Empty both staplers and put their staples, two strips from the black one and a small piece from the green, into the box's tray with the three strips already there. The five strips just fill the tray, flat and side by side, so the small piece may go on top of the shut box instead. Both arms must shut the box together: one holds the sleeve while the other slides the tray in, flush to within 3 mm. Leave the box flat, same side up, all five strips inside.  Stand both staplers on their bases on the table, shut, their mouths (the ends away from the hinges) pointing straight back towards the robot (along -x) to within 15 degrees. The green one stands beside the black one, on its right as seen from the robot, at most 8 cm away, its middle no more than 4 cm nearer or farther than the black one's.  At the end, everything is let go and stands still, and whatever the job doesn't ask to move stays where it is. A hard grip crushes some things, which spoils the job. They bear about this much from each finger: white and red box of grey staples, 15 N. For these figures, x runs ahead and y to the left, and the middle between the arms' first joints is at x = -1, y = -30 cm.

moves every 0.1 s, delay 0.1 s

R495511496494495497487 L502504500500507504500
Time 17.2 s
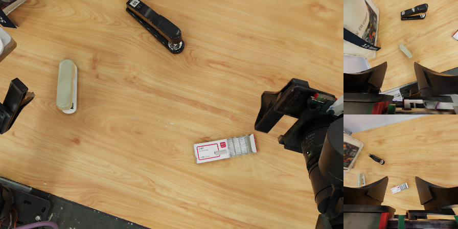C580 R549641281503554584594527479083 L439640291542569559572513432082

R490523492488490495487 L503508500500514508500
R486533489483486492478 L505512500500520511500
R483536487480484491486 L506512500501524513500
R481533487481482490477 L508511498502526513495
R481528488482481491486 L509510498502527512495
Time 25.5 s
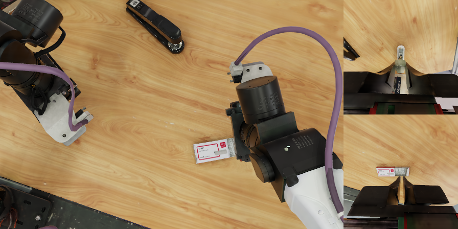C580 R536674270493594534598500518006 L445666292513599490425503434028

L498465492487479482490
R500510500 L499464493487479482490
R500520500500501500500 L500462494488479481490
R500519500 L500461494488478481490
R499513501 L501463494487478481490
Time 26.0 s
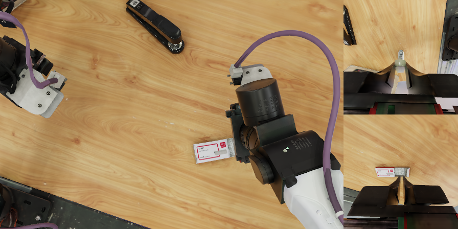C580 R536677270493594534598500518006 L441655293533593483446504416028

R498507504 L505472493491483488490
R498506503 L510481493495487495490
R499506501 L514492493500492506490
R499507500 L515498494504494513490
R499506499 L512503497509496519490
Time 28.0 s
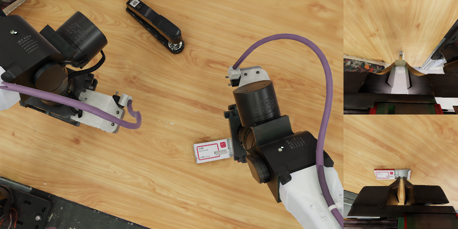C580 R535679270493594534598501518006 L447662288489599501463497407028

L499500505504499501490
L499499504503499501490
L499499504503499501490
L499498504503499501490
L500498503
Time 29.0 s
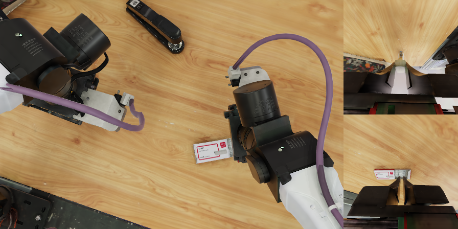C580 R535679270493594534598501518006 L447663289487599505464500407028

hold
R500501500 L501501499
R500503501 L501503499
R501504501 L502504499
R501505501500499500500 L502505499
R501506501 L507505498
R502506501 L511506496
R502508502 L515506495
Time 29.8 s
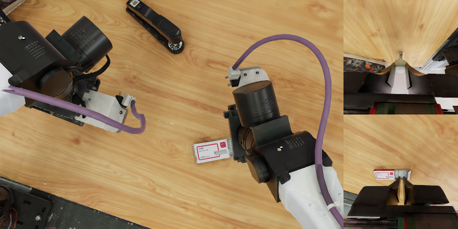C580 R535680270493594534598501518006 L448664289488599505464500407028

R502509501 L516506494
R502509502 L517507495
R502509502 L518507495498498498490
R502507502 L516505497498498497490
R502506502 L517506497497497496490
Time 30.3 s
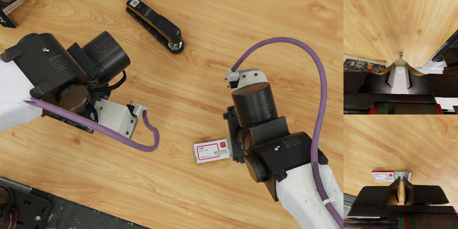C580 R535683270493594534598501518006 L451665287484598507462500408028

R502506502 L518506496497498496490
R502506502 L519507496497498496490
R502506502 L519507495497498496490
R502504501 L518507496497498496490
R502503501 L518507496497498496490
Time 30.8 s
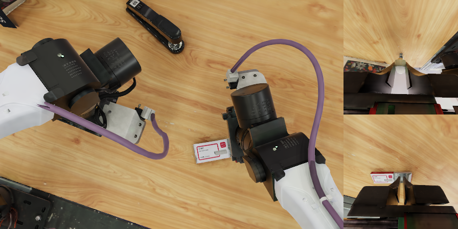C580 R535685270493594534598501518006 L454667285484598507462500407028

R502502501 L517506497497498495490
R502502501 L515504498498499495490
R502501501 L512502499498499495490
R502501501 L511502499498499496490
L511502499498499496490
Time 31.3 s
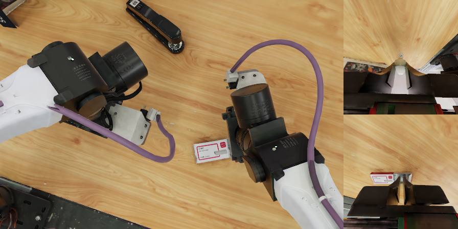C580 R535685270493594534598501518006 L456668285484598507463500407028

L511502499497499496490
L510501499497500496490
L508501499498500496490
L505501499499500497490
L503501500
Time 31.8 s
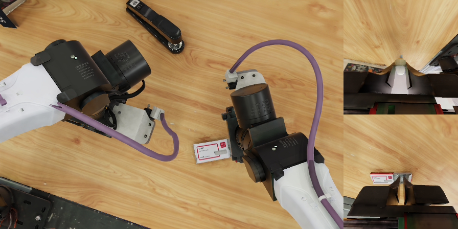C580 R535685270493594534598500519006 L458668285486599505464500407028

hold
hold
R499500500500500500507 L495488502499500498490
R498500499500500500507 L489476505499500497490
R498500499500500500513 L486466504498501495490
R499500500500500500509 L482458503499501495490
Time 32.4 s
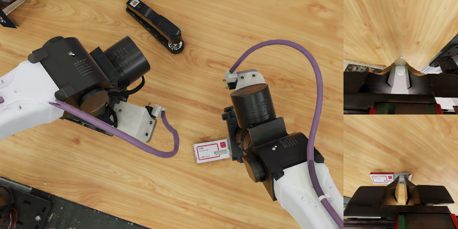C580 R535685270493594534598500519013 L459667285490599503465500406028

R500500500500500500514 L487461487496507494490
R500500500500501500508 L494468472492513493490
R500500500500501500513 L502477459489518491490
R500500500500501500508 L507481454487519490490
R500500500500500500513 L512483451487520488490
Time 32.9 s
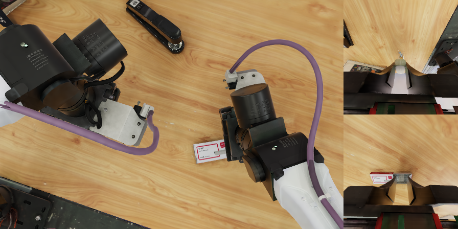C580 R535685270493594534598500519032 L460657281505600497457499410028

R500500500500500500508 L512486450486520488490
R500500500500500500506 L511487450486519488490
L511488450486519487490
L510489449486519487490
L510491448485519487490
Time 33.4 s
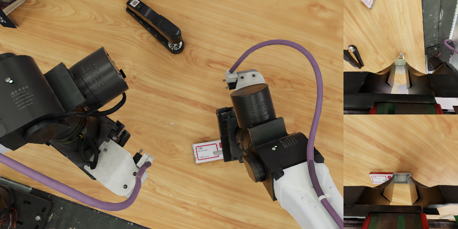C580 R535685270493594534598500519042 L469652265521596479436497423028

R499500500500500500494 L510492448485519487490
R499500500500500500494 L511492449485518487490
R499500500500500500495 L512491450485518486490
L515490451486518485490
R500492500 L513494458489518487490
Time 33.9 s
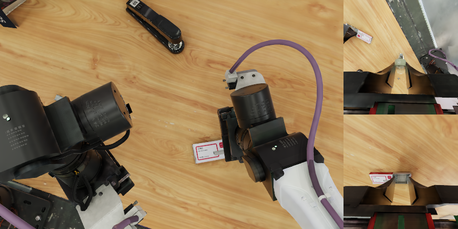C580 R535685270493594534598500519037 L475649247528586458420496440028

R500485500 L510499465492518489490
R500477500 L502511481500518496490
R500470501 L495521494508519501490
R513466501 L491526503512518505490
R527465499 L488528509516517507490
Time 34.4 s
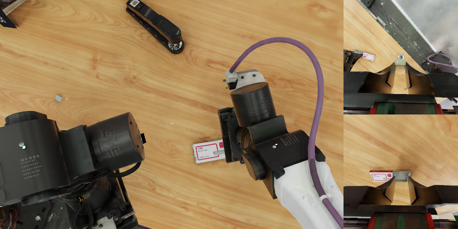C580 R536683270494595532598500519037 L479650237525581447409502459028

R533470496 L488524512516514506490
R541473494 L488523513517514506490
R541477490 L487523514518515506490
R536481488499496499500 L488523514517514507490
R538481486499496499500 L488525514517514506490
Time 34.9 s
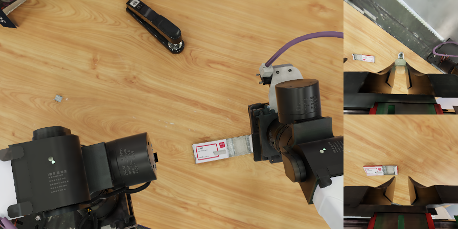C580 R548675270494593535599500515037 L478656239514589457403503475028

R538481485499495499500 L489526515518514506490
R534482486499495500500 L489524514517513506490
R537481486499496500500 L490525515518514505490
R536480487500495500500 L491526516519514504490
R533479489500495500500 L491525515518513504490
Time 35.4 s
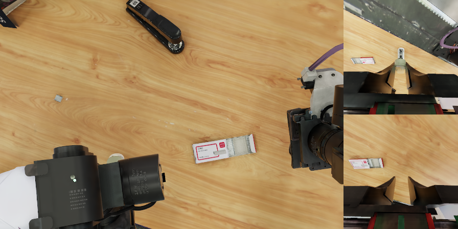C580 R563671266495594534599500515037 L477664241506595470400503491028

R521480494502495500500 L493527516520514504490
R507482499503494500500 L494529517522515503490
R500485501503495500500 L495531517523516502490
R498486501503496500500 L495529517522516501490
R499486502503497500500 L498527518522515500490
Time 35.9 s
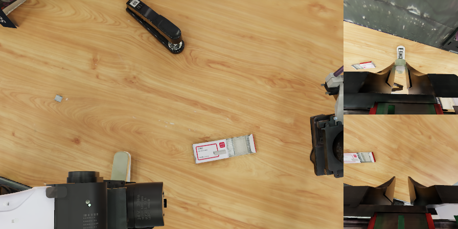C580 R571669263495595532599500516037 L477674243501599487400502509028

R499486502503497500500 L499526518522514499490
R499487502503498500500 L498518517518510499490
R499491502 L498510515514507500490
R499497500 L498502514510503500490
L496501512508502501490
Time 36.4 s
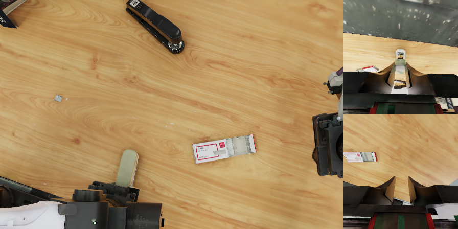C580 R570665264494594535598500518037 L478681244503600501403503522028

L493501512507502502524
L492501511507501503524
L492501509506501503520
L493501506504501503500
L494501504502500502500
